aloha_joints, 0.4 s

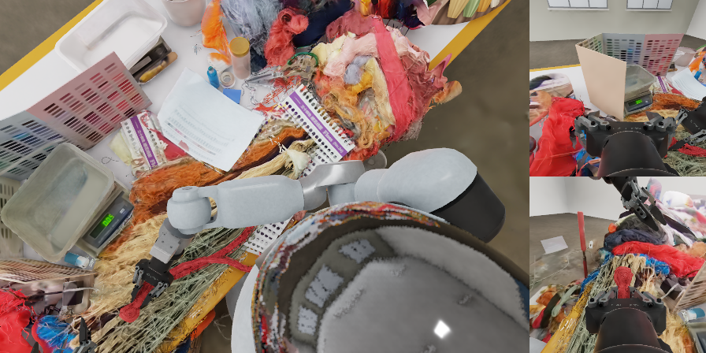R joints -43 87 -26 89 -13 -17 -54, 237 323 124, -18 86 -47, 96 27 12, 23. L joints 137 -53 -87 -124 -53 15 27, 289 433 243, 79 -22 -58, -26 -97 1, 101. Camera 111 18 1020, 16 -15 -98, -68 -73 0
[2.398, -0.917, -1.524, -2.158, -0.918, 0.259, 0.480, 1.00, -0.748, 1.520, -0.448, 1.558, -0.225, -0.296, -0.950, 0.23]

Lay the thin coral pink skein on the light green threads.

[2.398, -0.917, -1.524, -2.158, -0.918, 0.259, 0.480, 1.00, -0.647, 1.600, -0.645, 1.400, -0.093, -0.415, -0.707, 0.00]
